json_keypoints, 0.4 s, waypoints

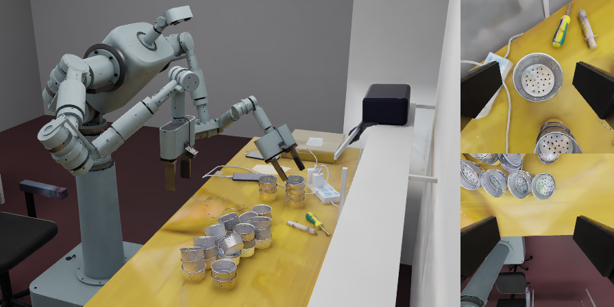R 383 -418 297, -3 0 -100, -1 -100 0, 88. L 600 122 144, 57 -13 -81, -48 -85 -21, 87. Camera 1002 -1675 887, -32 88 -34, 94 34 0
{"right": {"points": [387.2, -417.7, 417.2, 383.7, -364.2, 297.0, 382.9, -472.0, 297.4]}, "left": {"points": [531.5, 137.4, 241.5, 574.5, 76.8, 133.2, 626.4, 167.7, 155.8]}}

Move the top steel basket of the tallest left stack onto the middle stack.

{"right": {"points": [385.4, -416.8, 415.1, 381.9, -363.4, 295.0, 381.1, -471.2, 295.4]}, "left": {"points": [546.6, 138.2, 212.5, 582.7, 78.6, 101.0, 635.8, 170.1, 121.2]}}
